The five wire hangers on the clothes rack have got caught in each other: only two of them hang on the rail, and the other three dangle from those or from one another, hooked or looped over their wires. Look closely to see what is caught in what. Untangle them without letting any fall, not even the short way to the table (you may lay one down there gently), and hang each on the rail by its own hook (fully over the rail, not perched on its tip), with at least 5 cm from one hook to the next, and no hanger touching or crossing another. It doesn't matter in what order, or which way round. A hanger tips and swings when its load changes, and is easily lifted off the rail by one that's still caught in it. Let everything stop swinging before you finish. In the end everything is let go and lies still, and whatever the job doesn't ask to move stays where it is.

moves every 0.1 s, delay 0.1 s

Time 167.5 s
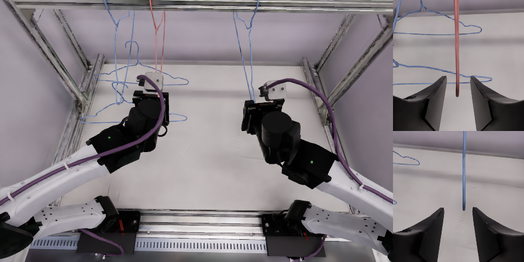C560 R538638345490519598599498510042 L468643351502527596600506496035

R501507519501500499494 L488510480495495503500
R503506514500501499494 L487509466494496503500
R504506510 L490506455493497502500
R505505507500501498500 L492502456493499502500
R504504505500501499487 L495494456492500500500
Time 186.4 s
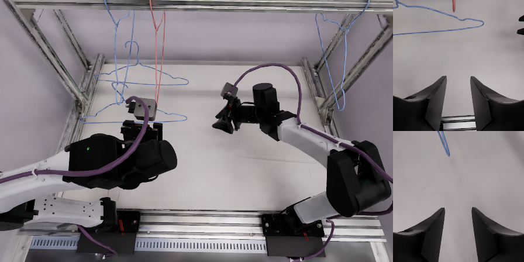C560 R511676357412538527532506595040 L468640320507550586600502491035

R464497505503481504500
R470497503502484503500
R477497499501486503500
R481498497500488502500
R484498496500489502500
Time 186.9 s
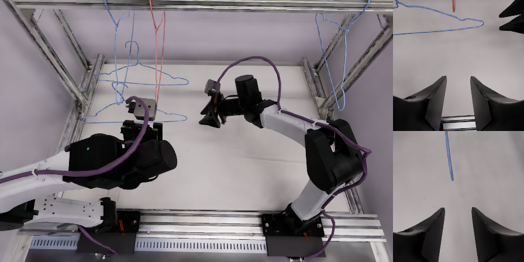C560 R500678361408536513516504599040 L468640320507550586600502491035

R485498496499490502500
R486498496499491502500
R487498496499492502500
R488498496499492502500
R488498496499492502500
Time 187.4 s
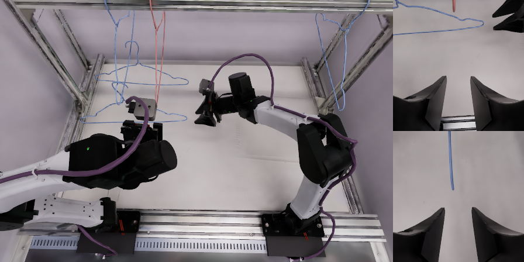C560 R496679362407536507509504600040 L468640320507550586600502491035

R490498495499493502500
R493497494499494502500
R495496493498495502500
R496496494499495502500
R496496495499495502500
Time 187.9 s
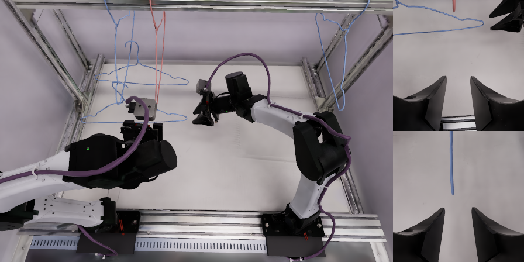C560 R494679362407536505506504600040 L468640320507550586600502491035

R496495495499496502500
R497496496499496501500
R498498496
R499499497
R500501498
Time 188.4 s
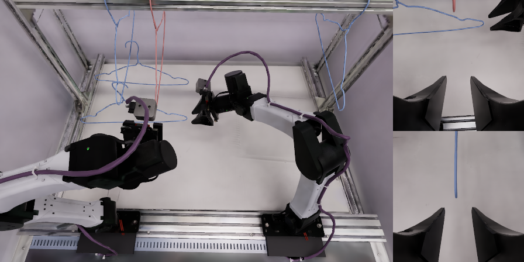C560 R493678361406534501503504600040 L468640320507550586600502491035

hold
hold
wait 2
R497500502500501501500
R493501503501502501500
R486503503
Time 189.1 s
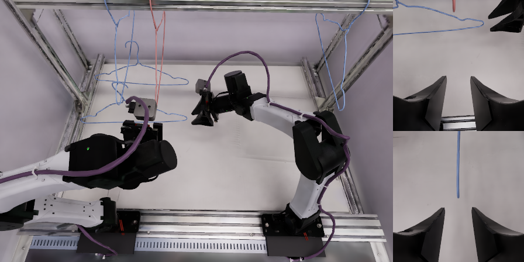C560 R493678360406534500502505600040 L468640320507550586600502491035

R480504504
R478506504
R477506506501503501500
R480503508501504501500
R483500510502504501500
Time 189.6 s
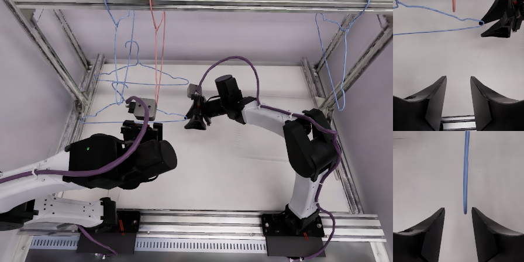C560 R486682358406534497499507600040 L468640320507550586600502491035

R488498509502504501495
R492497509502503501495
R495496508502503501484
R497496509502503501488
R498496508502503501491
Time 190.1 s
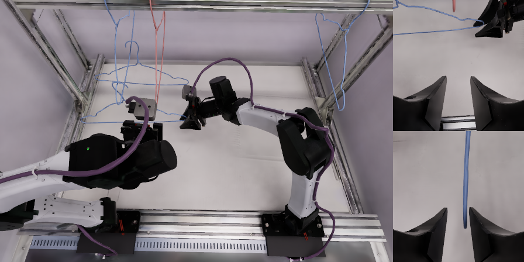C560 R482683358406534496499507600029 L468640320507550586600502491035

R498496508502503501500
R498496508502504501500
R498495507502503501500
R498496507502503501476
R499497505502502500476
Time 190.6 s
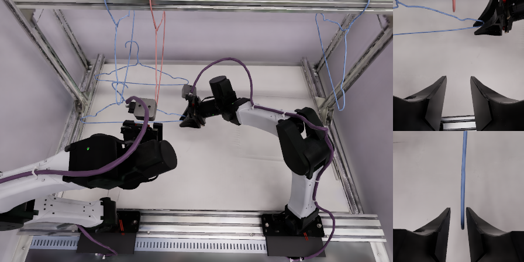C560 R482683359406534498500506600020 L468640320507550586600502491035

R499498503501502500484
R500498502
hold
hold
R500498499
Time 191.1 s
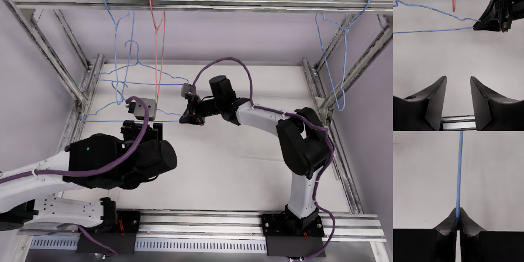C560 R481683360406534500502505600003 L468640320507550586600502491035

R500496497
R500492495
R499489492499500500497
R499482489
R499476486
R499469484499500501497
R499464483500500502497
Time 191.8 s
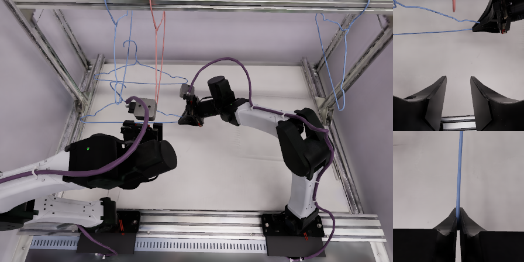C560 R480682358406535500502507600003 L468640320507550586600502491035

R499462483501499503497
R500464483501499503497
R500468484
R501471486
R501475488501499502497
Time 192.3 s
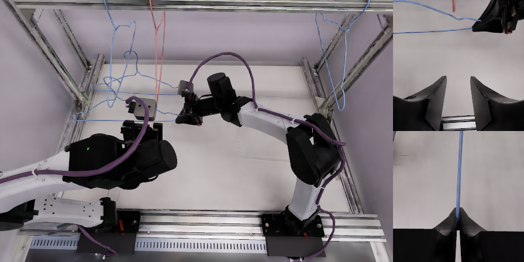C560 R479673354405532500502507600003 L468640320507550586600502491035

R501478491502499502497
R501480493502499502497
R502482494502499502497
R502483494502499502497
R502483495503499502497
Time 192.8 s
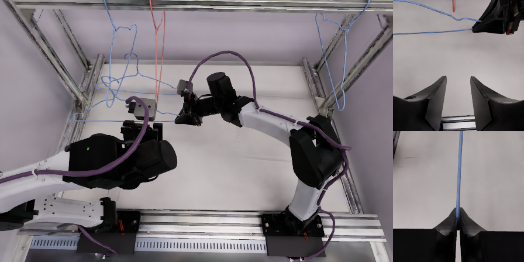C560 R478671353405532499502508600003 L468640320507550586600502491035

R502483495503499502497
R502483495503499502497
R502484495503499502497
R501490496
R500498498
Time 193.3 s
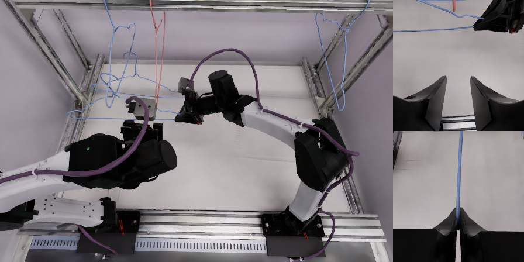C560 R479666352405530500502505600003 L468640320507550586600502491035

R500505499
R500506499
R500506500
R500505500
R500505500
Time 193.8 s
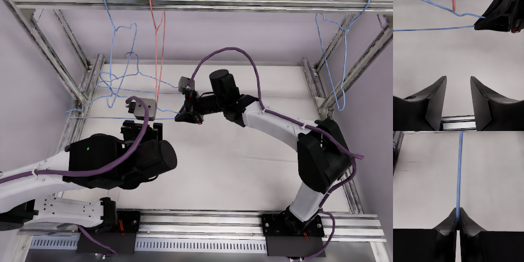C560 R479665351405530500502505600004 L468640320507550586600502491035

R500505500
R500505500
R500505500
R500505500
R500504500
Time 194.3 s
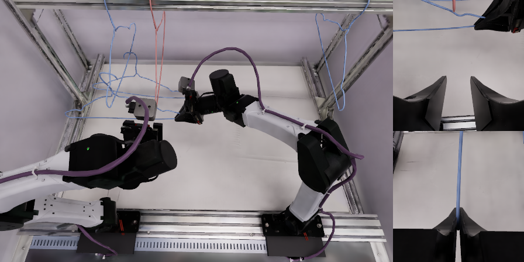C560 R479665351405530500501504600004 L468640320507550586600502491035

R500504500
R500504500
R500504500
R500502500
hold
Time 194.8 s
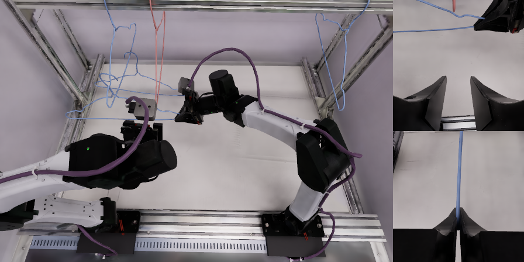C560 R479666351405531500501505600004 L468640320507550586600502491035

hold
hold
hold
hold
hold
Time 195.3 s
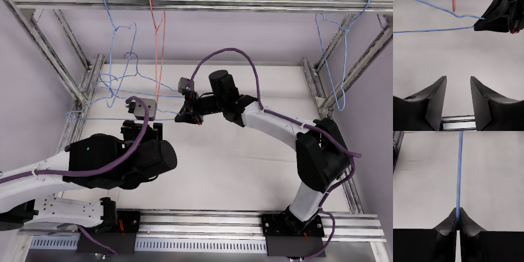C560 R479666351405531499501505600004 L468640320507550586600502491035

hold
hold
hold
hold
hold
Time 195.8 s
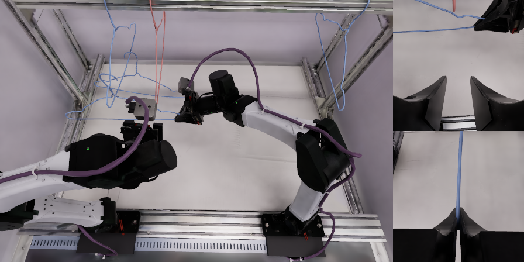C560 R479666351405531499501505600004 L468640320507550586600502491035

hold
hold
hold
hold
hold
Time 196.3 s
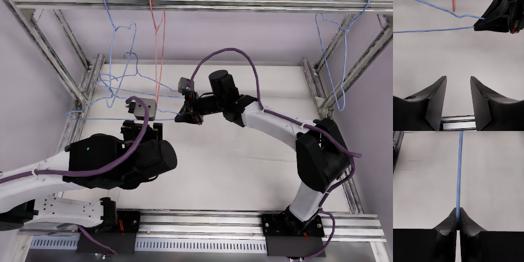C560 R479666351405531499501505600004 L468640320507550586600502491035

hold
hold
hold
hold
hold
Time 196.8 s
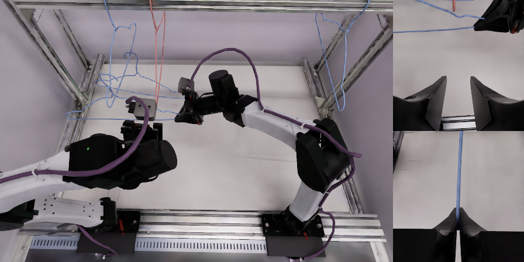C560 R479666351405531499501505600004 L468640320507550586600502491035

hold
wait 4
R499497497
R498494494501502501497
R497491487502502501497
R495489480502503502497
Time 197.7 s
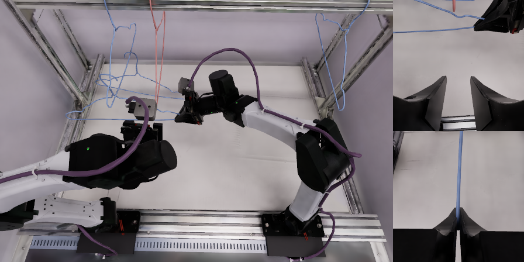C560 R479667351405531499501506600004 L468640320507550586600502491035

R494483476504503503497
R493476477506504504497
R492474479507505505497
R492477480506506504497
R493483478506506504497
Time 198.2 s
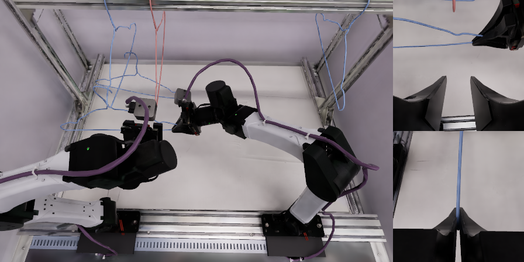C560 R477667340405531499501505600004 L468640320507550586600502491035

R495485478506507504497
R504490475507508505497
R512493475508509506497
R524496482507510506497
R531497492507512506497
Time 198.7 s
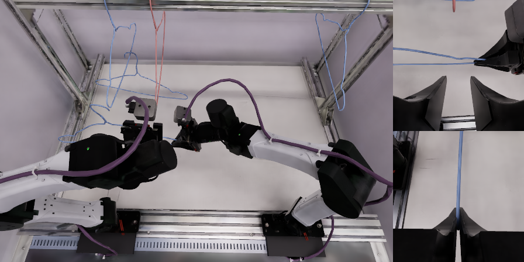C560 R478669328405531503503502600004 L468640320507550586600502491035

R532496500506512506497
R536496504505513504497
R539496505504514503497
R544497507503515502497
R534496507502513502497
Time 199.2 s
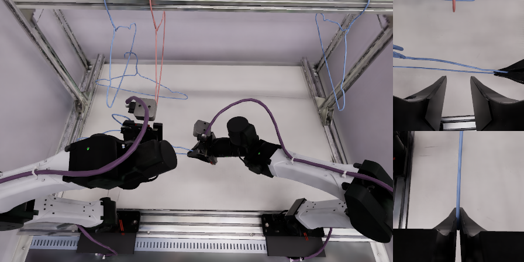C560 R492673322405530512513500599004 L468640320507550586600502491035

R535499505501513501497
R538504503499514500497
R546510500498515498497
R550508504498517498497
R550505509498517498497
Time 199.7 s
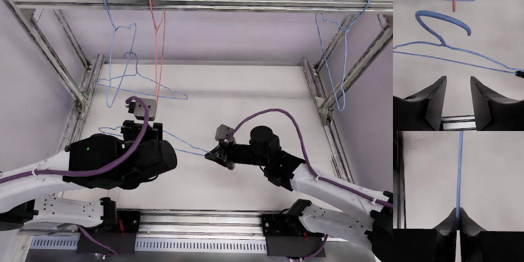C560 R506673321407528524525498597004 L468640320507550586600502491035

R537506510497514498497
R535505514496514498497
R533503516495514498497
R537497523496516499497
R540490527497518500497
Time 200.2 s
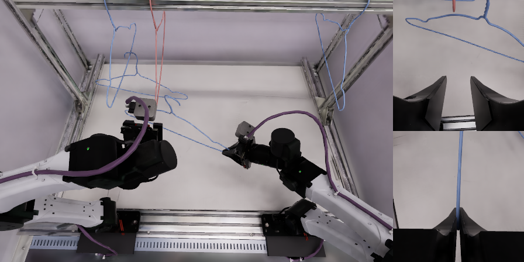C560 R520673326413529540542499591004 L468640320507550586600502491035

R529488521498513501497
R525483521499511501497
R523476522501511502497
R526472527502513502497
R528473529502515502497
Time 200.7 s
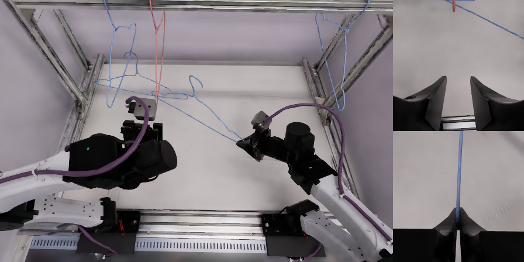C560 R532671334422531554557503582004 L468640320507550586600502491035

R529475531501515502497
R531476533500516502497
R524480527500513501497
R524478528500514502497
R525477530501515502497
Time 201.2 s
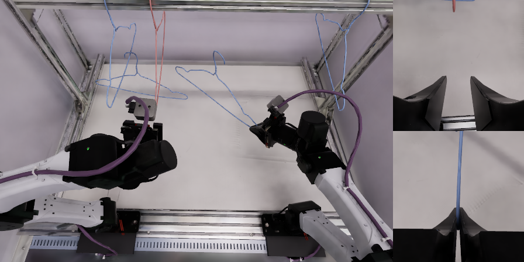C560 R543666344432530566570503571004 L468640320507550586600502491035

R525478530501515501497
R529476535501517501497
R530475537501518501497
R526477531501515501497
R527478532501516501497
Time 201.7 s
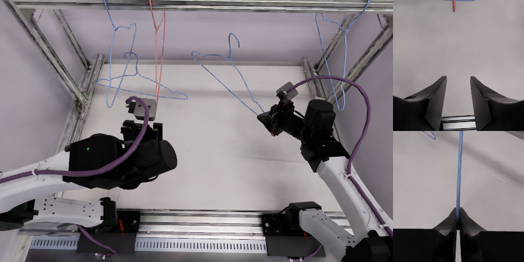C560 R550661354441531575580505560004 L468640320507550586600502491035

R527477532502517501497
R529473535501518501497
R532469536501520501497
R533463533502520500497
R532460529502520500497
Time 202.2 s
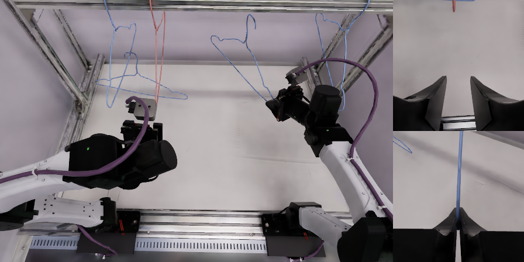C560 R558655364453532582588507547004 L468640320507550586600502491035

R532458522502520500497
R532458518502520501497
R533457511502521501497
R533455508502521501497
R532456503504521501497
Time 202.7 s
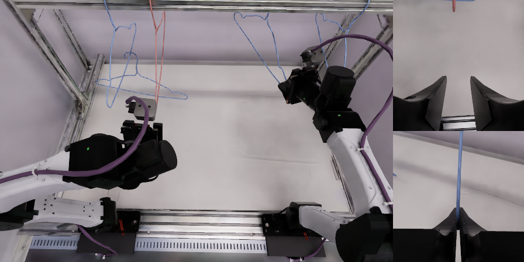C560 R565641371468529590595506532004 L468640320507550586600502491035

R533457500506522500497
R532466495508522500497
R532468490510522500497
R529470484512520500497
R526475481512518500497
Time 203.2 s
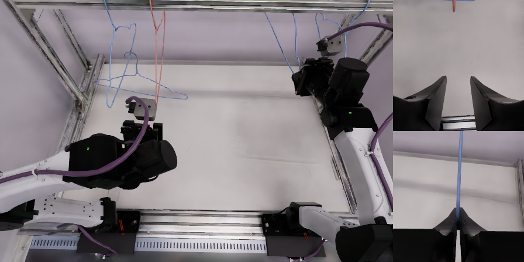C560 R573631370485525596599504514004 L468640320507550586600502491035

R521486480510515500497
R518492481507512500497
R513494480506509500497
R509493479505507500497
R508495480505506500497
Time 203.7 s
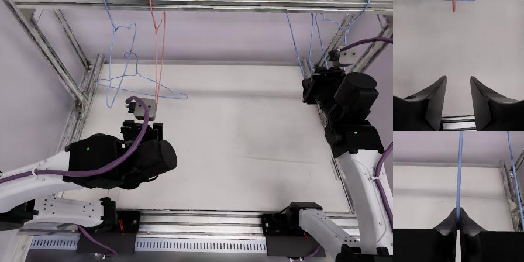C560 R578629362496519598600503504004 L468640320507550586600502491035

R507498482504505501497
R506506489503504501497
R506511495502504501497
R506518499501504501497
R506519501502504501497
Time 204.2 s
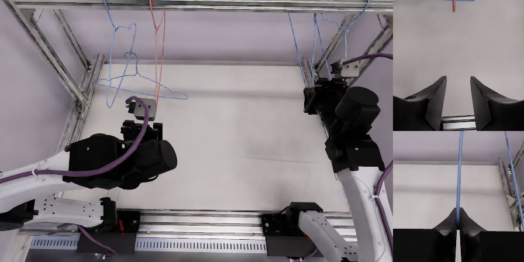C560 R578632356496518598600503503004 L468640320507550586600502491035

R506512495499504501497
R506509488494504501497
R506501489495504501497
R506494484492504500497
R505486479489504500497
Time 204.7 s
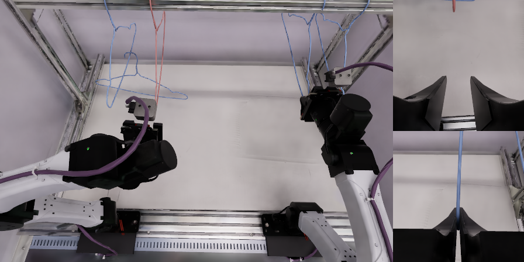C560 R578639354496523597600503503004 L468640320507550586600502491035

R505484478489504500497
R505485481490504500497
R506494487492504500497
R506498492495504500497
R506497496498504500497
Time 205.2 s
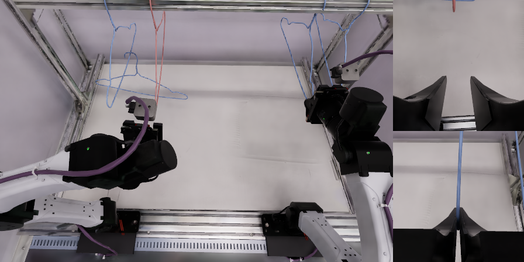C560 R578635348496533594600504503004 L468640320507550586600502491035

R506496498499504500497
R506496498499504500497
R506496498499504500497
R506496499500504500497
R505496500501504500497
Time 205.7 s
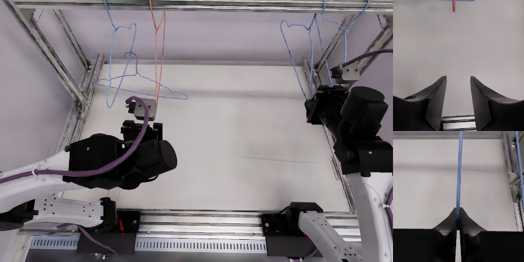C560 R578635347497535594600504502004 L468640320507550586600502491035

R504496501501503500497
R502496502
R501497502
R500497501
R499498501
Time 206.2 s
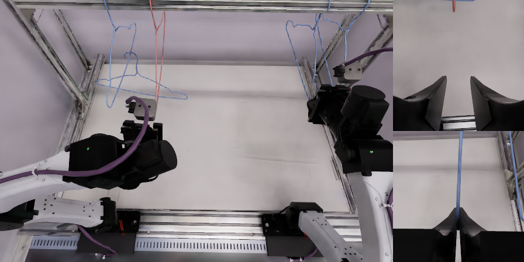C560 R579634347500536593600504498004 L468640320507550586600502491035

R499498501
R499499501
hold
hold
hold
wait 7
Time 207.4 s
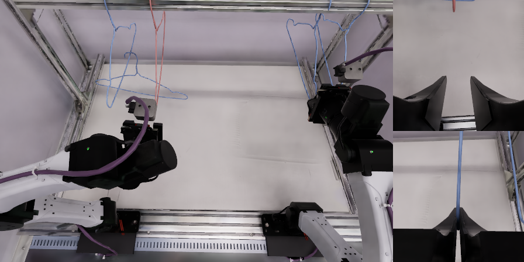C560 R579634347500535594600504498004 L468640320507550586600502491035

hold
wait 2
R499501499500500500533
R499501499500500500533
R499502499500500500529
R500504499
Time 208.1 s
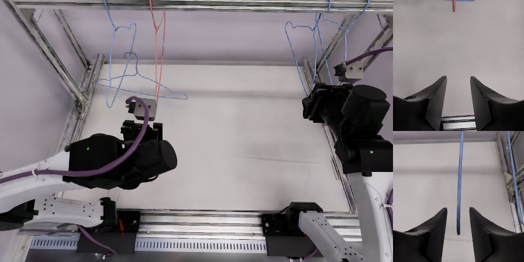C560 R579633347500533594600504499035 L468640320507550586600502491035

R501506499
R501505499
R501505499
R500505490498500500500
R500506480
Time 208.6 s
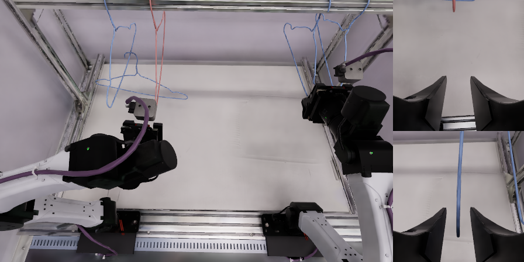C560 R579633347500533594600504499036 L468640320507550586600502491035

R495516472499496499500
R489526467500493499500
R485535468500491499500
R475536480500488498505
R467532492501485498505
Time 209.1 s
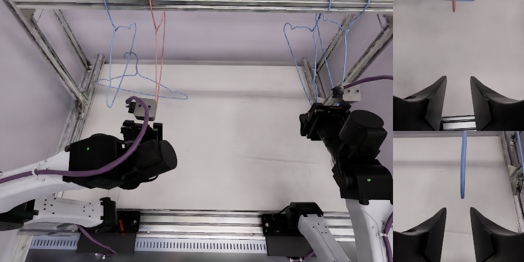C560 R577640337496531595600504503036 L468640320507550586600502491035

R465528501501485497500
R467522510503487498500
R469514516506488498500
R467510522507488499500
R476505519506491499500
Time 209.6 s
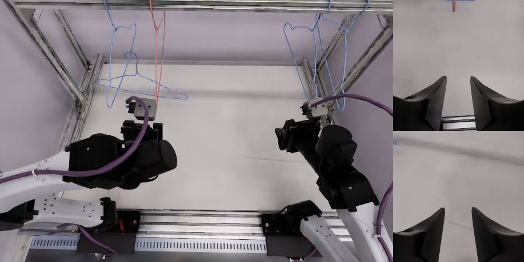C560 R562653336476532592597503524040 L468640320507550586600502491035

R475505523506490499500
R474505526506488499500
R470506527506485499500
R464510529505482499500
R462509529506480500500
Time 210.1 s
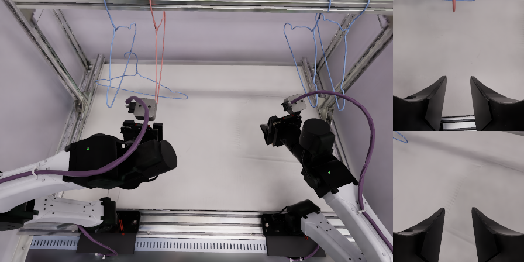C560 R553660345467532589594502535040 L468640320507550586600502491035

R459506529508479501500
R469499521508483501500
R469499521508483502500
R467497522509482502500
R465502525508481502500
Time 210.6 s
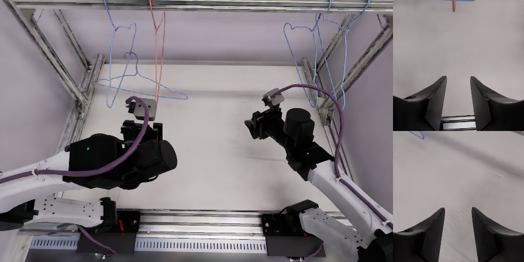C560 R543667354451531581586502551040 L468640320507550586600502491035

R463506527507480501500
R461500528509480502500
R459494531511479503500
R467485526511483503500
R466484526511482504500
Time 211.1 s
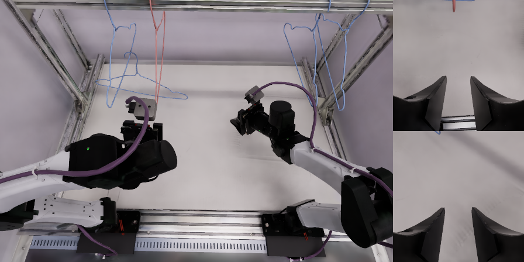C560 R531678363437533570575504566040 L468640320507550586600502491035

R465486526511481504500
R463491528510481503500
R462500528508480503500
R461501527508479503500
R459500529509478503500
